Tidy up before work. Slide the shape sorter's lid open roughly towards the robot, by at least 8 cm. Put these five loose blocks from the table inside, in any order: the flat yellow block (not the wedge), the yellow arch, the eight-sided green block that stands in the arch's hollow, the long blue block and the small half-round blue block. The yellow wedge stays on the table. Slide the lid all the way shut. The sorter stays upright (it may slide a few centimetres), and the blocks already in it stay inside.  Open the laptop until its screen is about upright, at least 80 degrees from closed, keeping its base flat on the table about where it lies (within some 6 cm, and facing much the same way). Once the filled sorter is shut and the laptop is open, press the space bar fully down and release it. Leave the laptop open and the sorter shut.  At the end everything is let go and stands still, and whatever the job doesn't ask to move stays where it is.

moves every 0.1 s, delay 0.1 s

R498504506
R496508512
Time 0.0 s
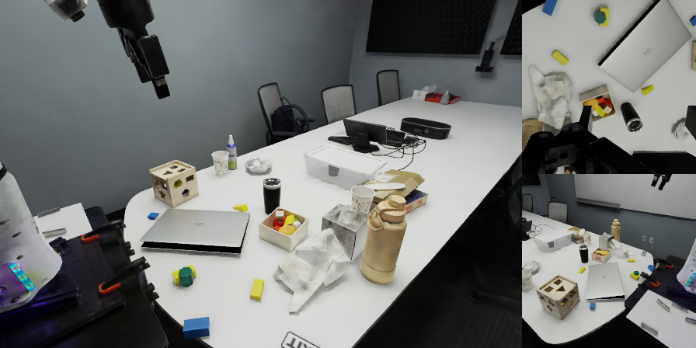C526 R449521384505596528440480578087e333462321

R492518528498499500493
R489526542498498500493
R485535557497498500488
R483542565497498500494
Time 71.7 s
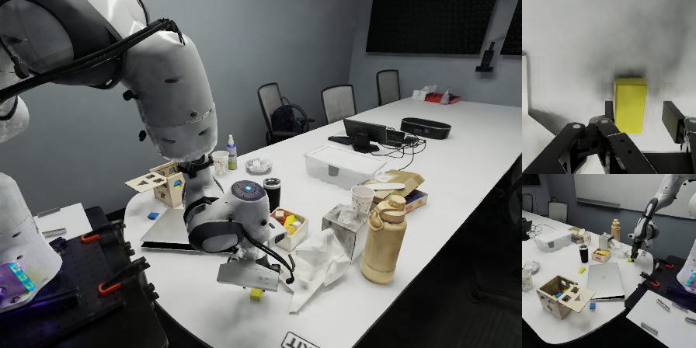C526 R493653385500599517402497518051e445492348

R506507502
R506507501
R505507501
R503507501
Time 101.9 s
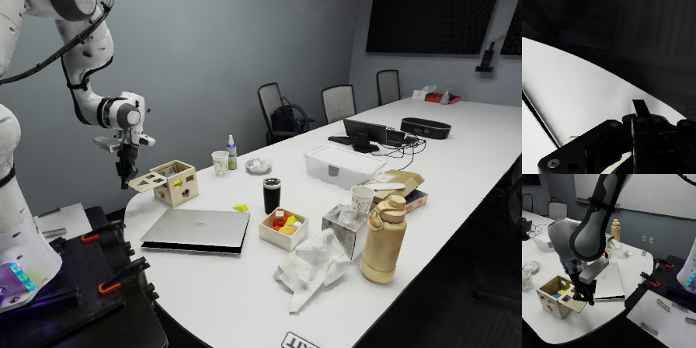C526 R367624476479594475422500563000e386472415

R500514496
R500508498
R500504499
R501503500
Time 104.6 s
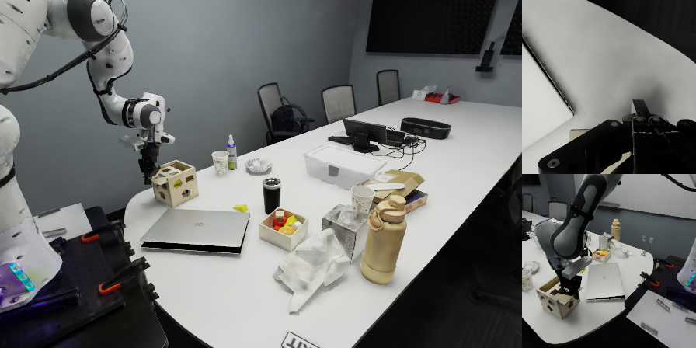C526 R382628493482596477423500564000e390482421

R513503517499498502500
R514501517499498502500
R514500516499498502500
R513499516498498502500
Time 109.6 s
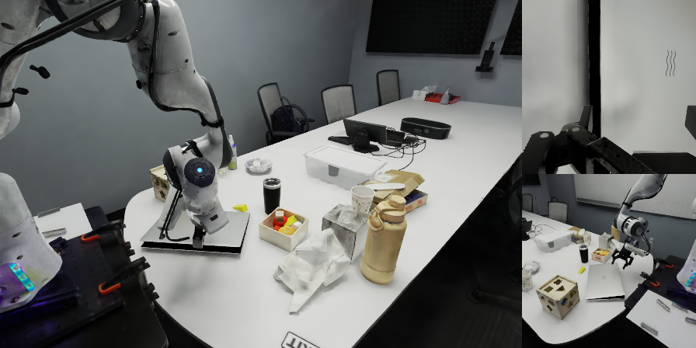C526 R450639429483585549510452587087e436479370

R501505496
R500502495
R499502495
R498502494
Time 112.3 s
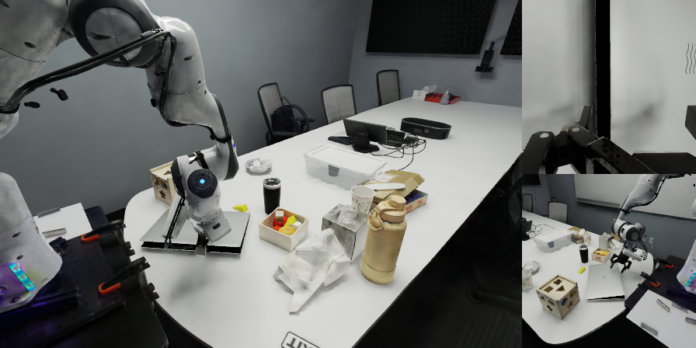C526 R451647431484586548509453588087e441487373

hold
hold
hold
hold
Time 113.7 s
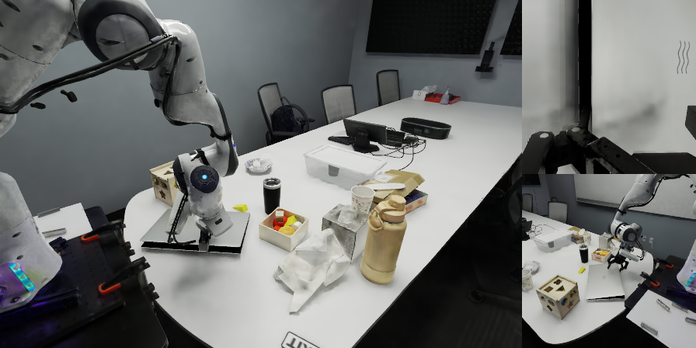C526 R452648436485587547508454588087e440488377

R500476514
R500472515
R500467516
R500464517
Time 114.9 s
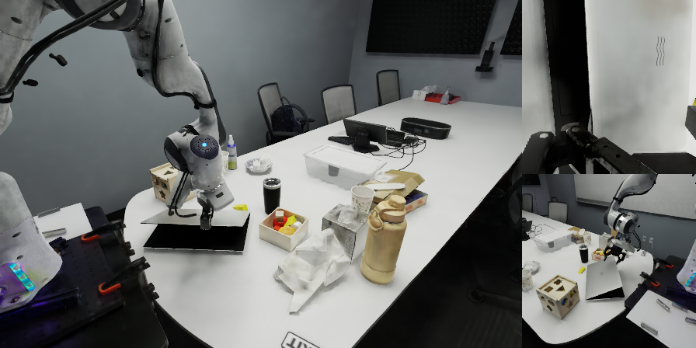C526 R455631442489589543509457590087e429474381

R496446549498501498500
R495450551498501498500
R495456553497502498500
R495461552497502498500
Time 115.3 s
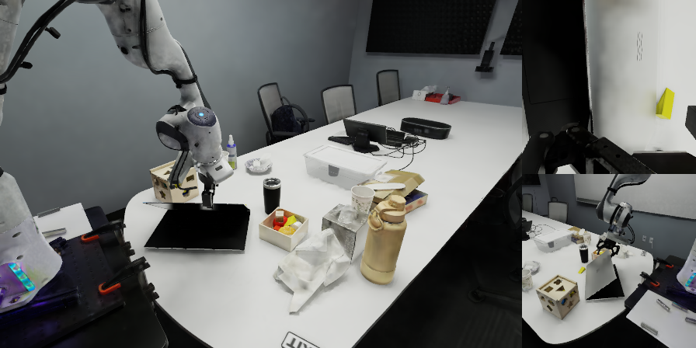C526 R457618453494592540509461592087e418467386

R496467553496502498500
R497473553496502498500
R498478552495502498500
R499482551495503498500
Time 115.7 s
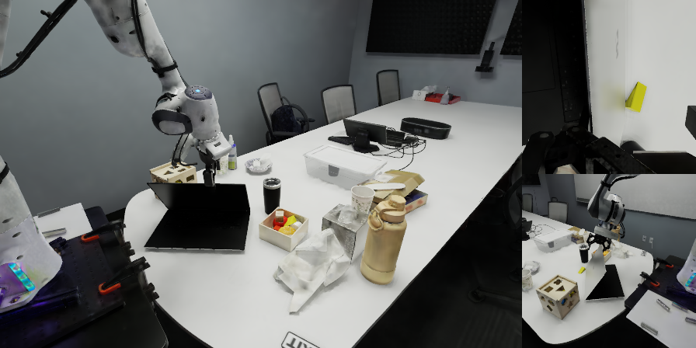C526 R457609467500593536508464593087e408464393

R500487551495502500500
R501491551494502500500
R502497550494502501500
R503501550493502502500
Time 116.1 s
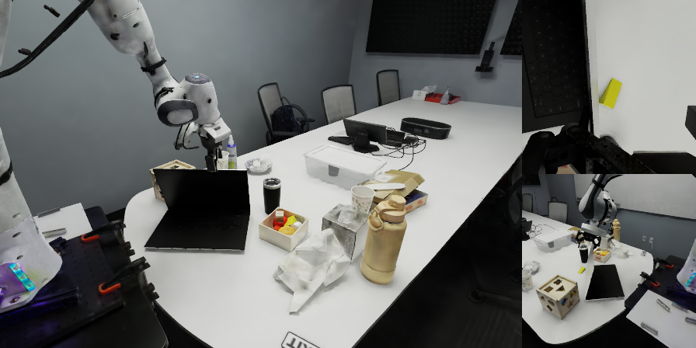C526 R458604482504595532508468594087e402465400

R504505545494502502500
R504507540494502502500
R504508526495502502500
R503508514496501502500
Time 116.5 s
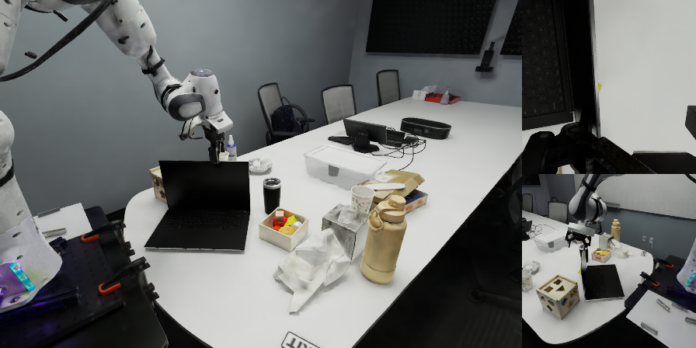C526 R458604495504596529508471595087e399469407

R503507504497501502500
R503506498497501502500
R502505496497502502500
R502505496497502502500
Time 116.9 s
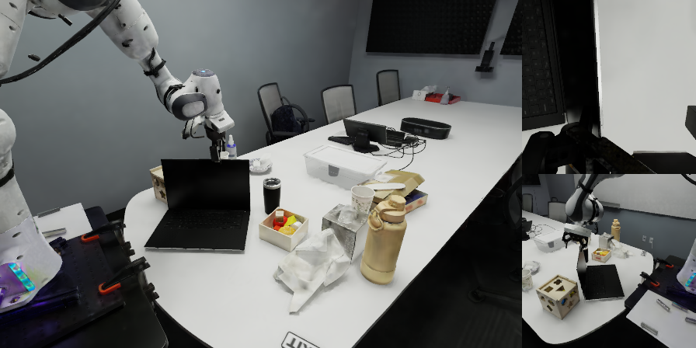C526 R459604498504596529508471595087e399472410

R502504496497501502500
R501503496
R501502497
R500500497
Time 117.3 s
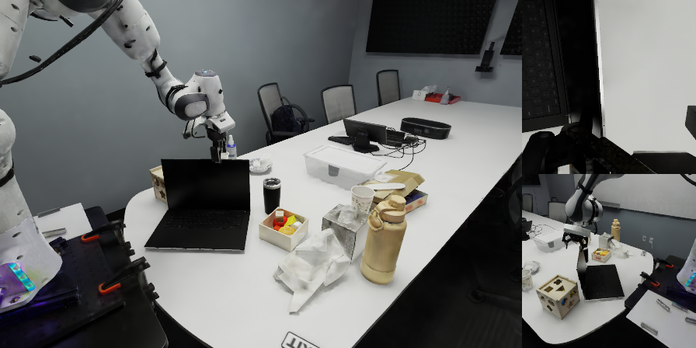C526 R459606498503596526510474596087e399472410

hold
hold
R498499500
R498499500
R498499500
R498499500
R498499500
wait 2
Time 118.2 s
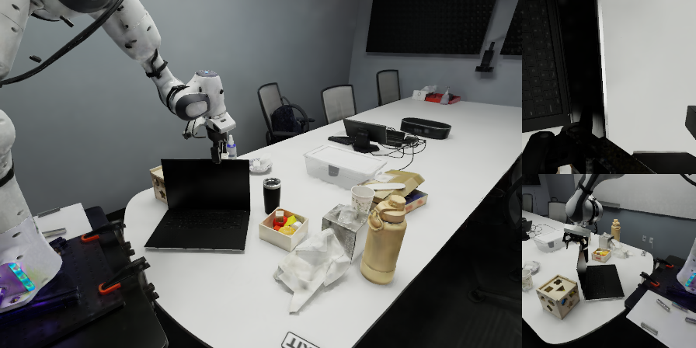C526 R459606497503597526510474596087e400472410

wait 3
R499490490
R498481482
R494469466499495500500
R490459452498489500500
R484465448496476499500
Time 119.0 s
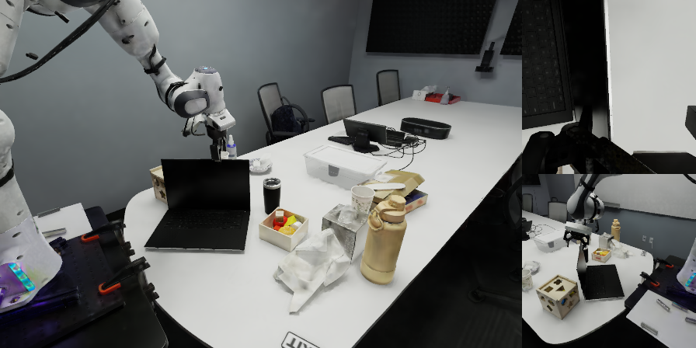C526 R459602494502597526508474596087e399469407

R480474449495465499500
R480487458495458497494
R481496467496455495494
R484502476497454493488
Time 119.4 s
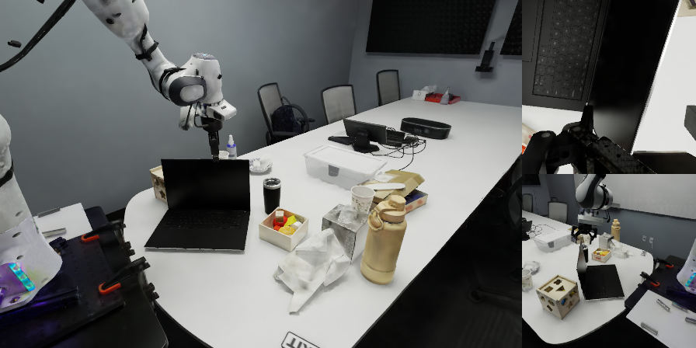C526 R455594482496598521477479595083e397461397

R486505480498453492493
R488505483498453492486
R491504484499453491492
R493503486499453491486
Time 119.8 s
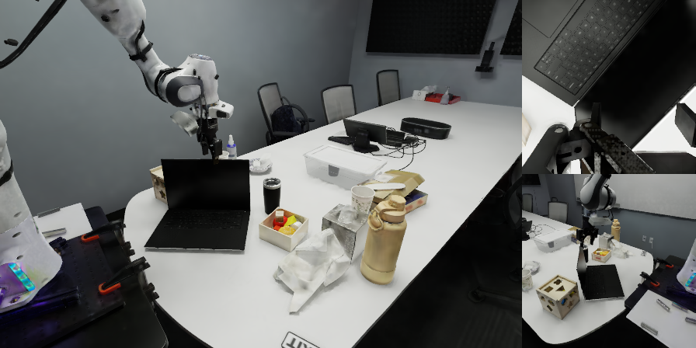C526 R451596477495599515435485574068e398459394

R493503486500453490493
R494503488501453490485
R494503488502453489491
R495503489502453489485
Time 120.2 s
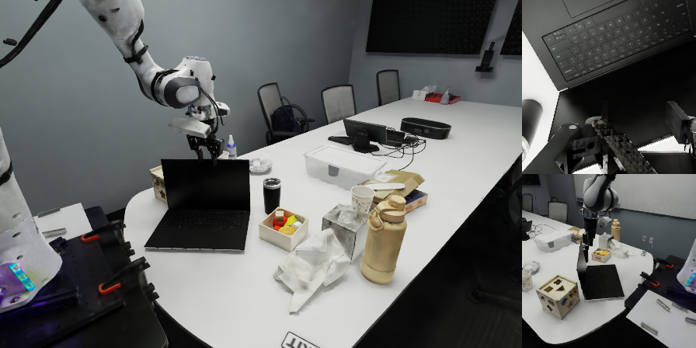C526 R449597473497599512407493536052e398458392

R495503489502453489492
R495504489502453489485
R496504490502453489491
R495506489502453490485
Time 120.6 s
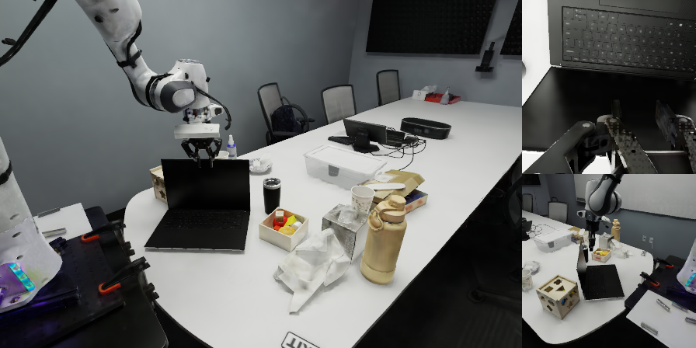C526 R448599471501599512401502490035e399458390

R495508489502453490492
R495511489503453490486
R495514489503453490492
R494520488503453490486
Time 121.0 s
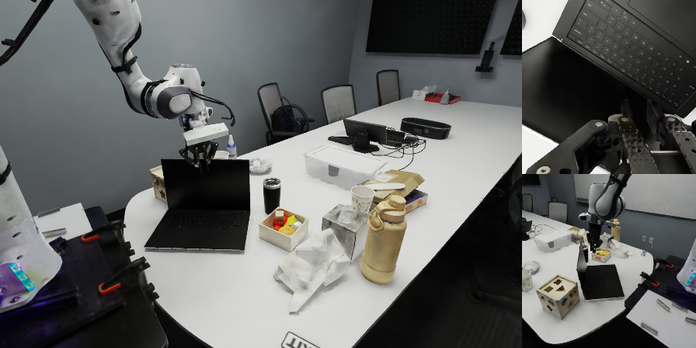C526 R446602468504599513417510446018e401458389

R494525488503453490492
R492539488504453490488
R491551487505453491494
R489569486505460494494
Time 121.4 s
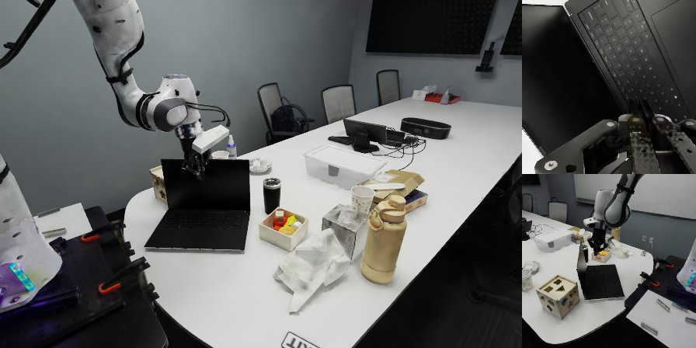C526 R444608463506598517453518414003e405460389

R489583486506467496500
R490586488506475498500
R492584489505479498500
R497567495504485498500
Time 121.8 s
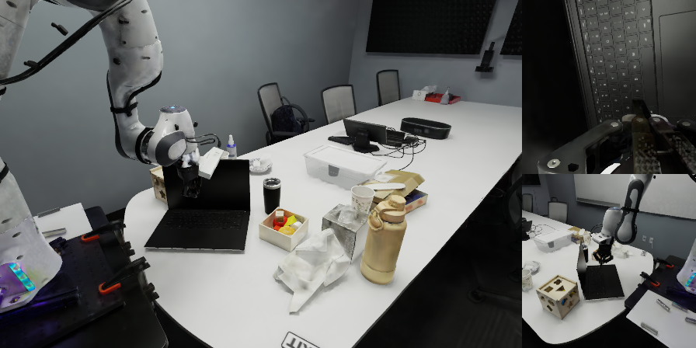C526 R439629457503598522483522404000e417471395

R502551501504488498500
R505530506503492497500
R507516508503495497500
R508507507502497497500
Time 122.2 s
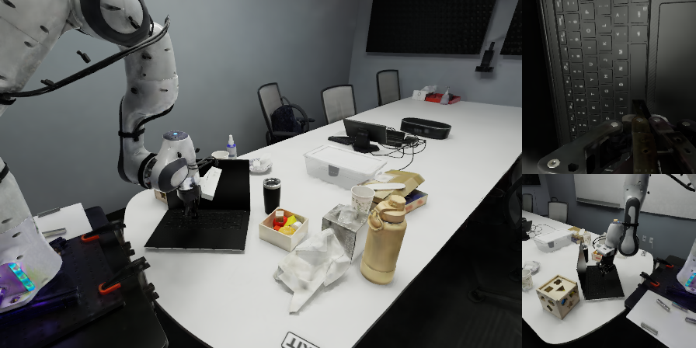C526 R437643455499597524492524403000e424483400

R507503505502497497500
R506503504502497497500
R505504503502497497500
R504504502501498498500
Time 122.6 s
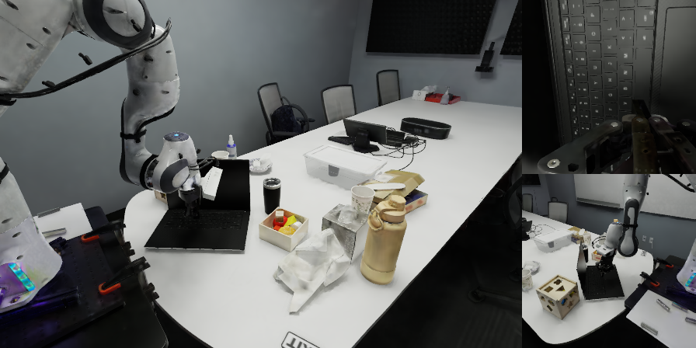C526 R438644456500597525494525403000e425484401

R502504501
R501503501
hold
hold
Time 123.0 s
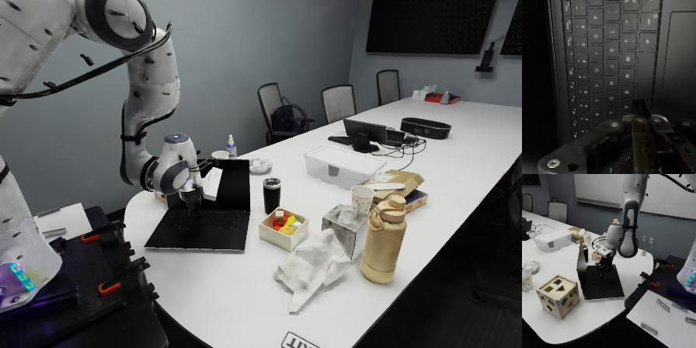C526 R439645456501597525495525403000e425486402

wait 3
R501506499
R503514499
R503518499
R503521499
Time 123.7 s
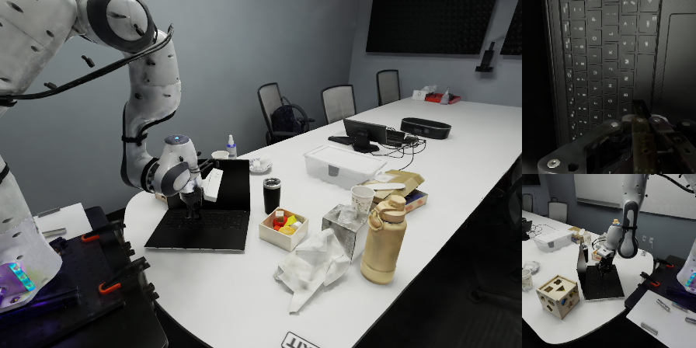C526 R440646456501597525495525403000e425487402

R502519500
R501516501
R501513502
R501511502
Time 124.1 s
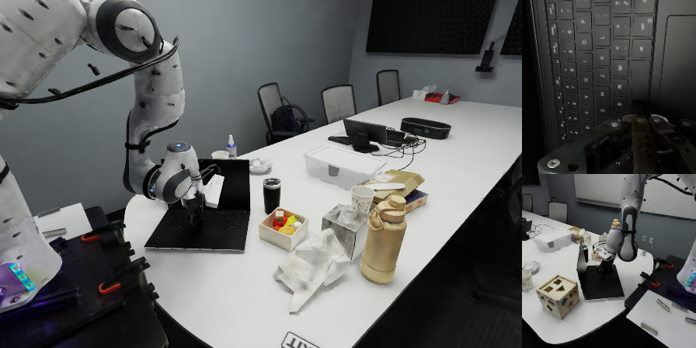C526 R440651455501597525495525403000e427491404

R501508502
R501505502
R500503501
R500503501
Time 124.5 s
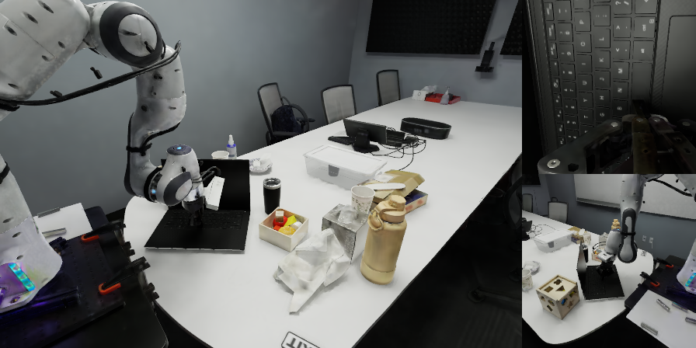C526 R440653455501597526495526403000e427493405

R500503500
R500503500
R500503500
R500503500
R500503500
R499503500
R499503500
R499503500
R499503499
R499492499
R499481499
R499464496500500500519
R499447493500500500519
R497427485499500501540
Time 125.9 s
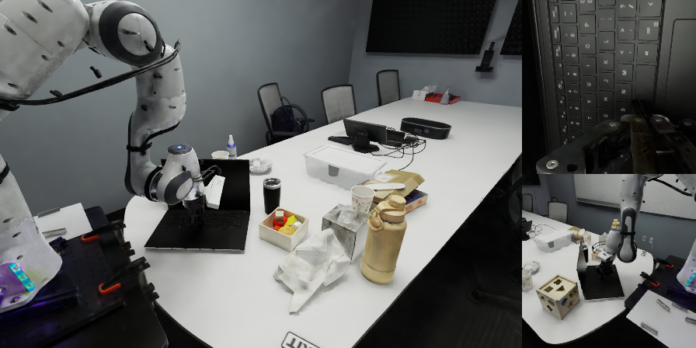C526 R441651457502596526496527404007e427491404

R494413477499501501540
R493410471498502501540
R492412466497502501540
R490429468497501501540
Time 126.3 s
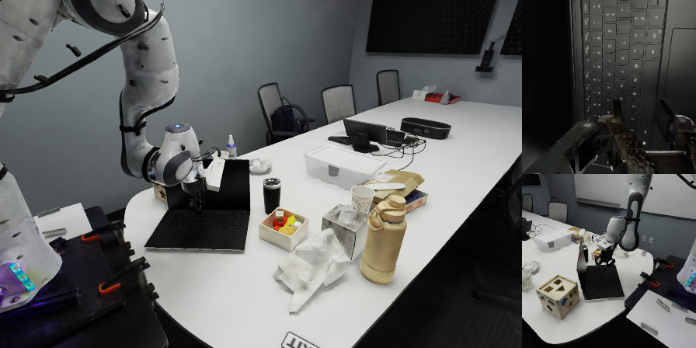C526 R443633456502596528496528404041e424477393

R490444470497501501540
R490465474497501500533
R489479478497501500525
R489488483497500500516
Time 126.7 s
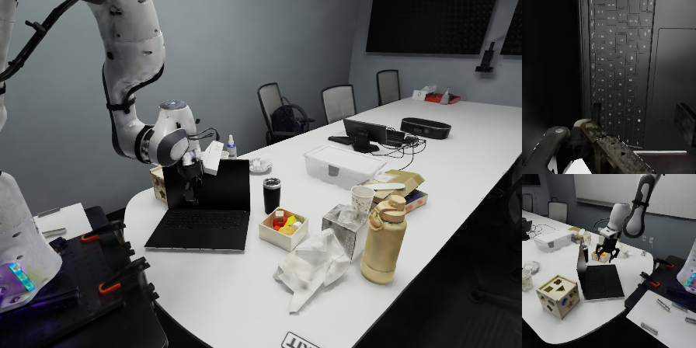C526 R443619452501596528496528404076e420466381

R490491486497500500508
R492491487
R494490487
R495490489
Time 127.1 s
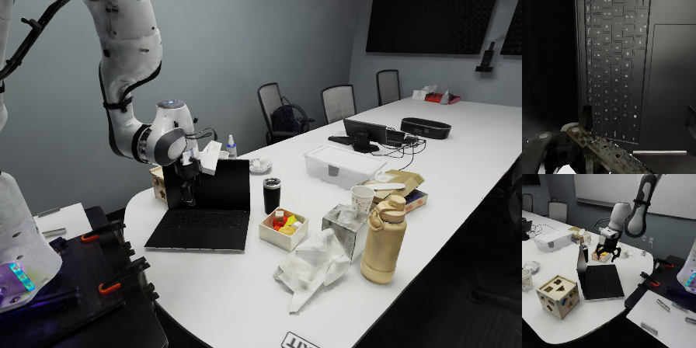C526 R441619451501596527496527404088e419465380

R498491492
R499493495
R500497498
hold
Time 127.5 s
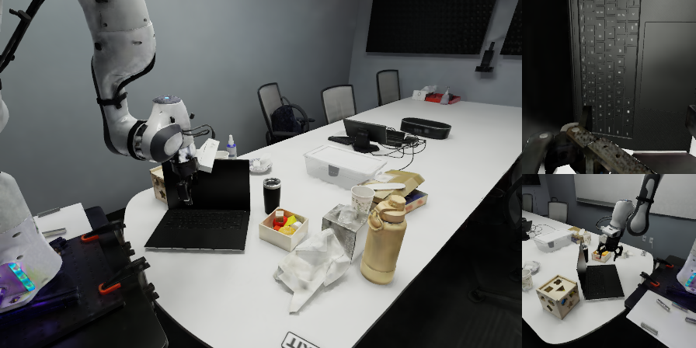C526 R440616448502597526496526403088e417462378

R500502502
R500503502
R500503502
R500503502
R500503502
R500503502
R501503502
R501502503
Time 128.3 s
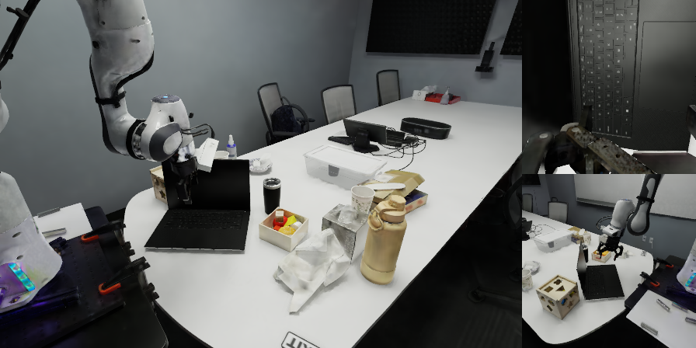C526 R440616448502597525496525403088e416462378

R502501503
R502501503
R503500503
R502500502
